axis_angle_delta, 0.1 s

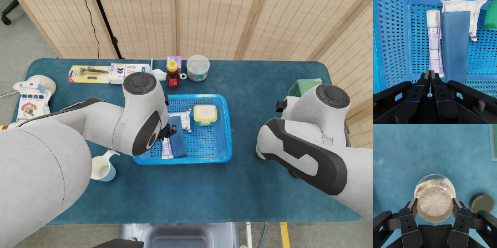R 474 -284 114, -1 -2 -100, -8 -100 2, 54. L 449 117 119, -3 -4 -100, 18 -98 3, 2. Camera 215 15 826, 39 2 -92, 10 -99 2

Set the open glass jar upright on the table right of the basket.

right position: 0.6 0.3 -1.0; rotation: 0.84 -0.38 -0.39 1.3; gripper: 1.4
left position: 0.1 -0.7 -1.4; rotation: 0.34 -0.46 0.82 3.0; gripper: 1.7
